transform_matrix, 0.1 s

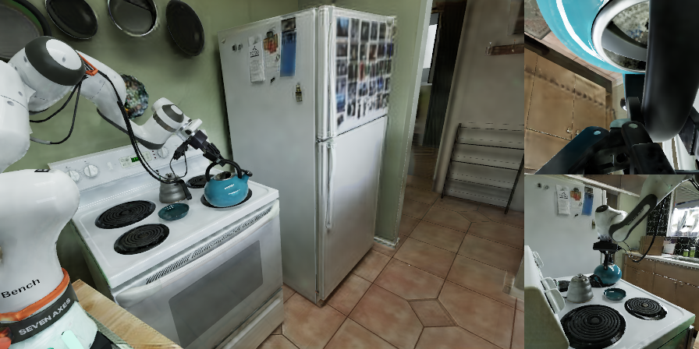R 716 115 191, 34 -54 -77, 84 54 0, 29. Camera -77 -600 545, 78 51 -37, 52 -85 -8
matrix: -0.411 0.844 0.344 0.716 0.646 0.536 -0.544 0.115 -0.643 -0.001 -0.765 0.191; gripper: 0.029

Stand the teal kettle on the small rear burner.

matrix: -0.414 0.843 0.343 0.715 0.647 0.538 -0.540 0.115 -0.640 -0.002 -0.768 0.214; gripper: 0.000
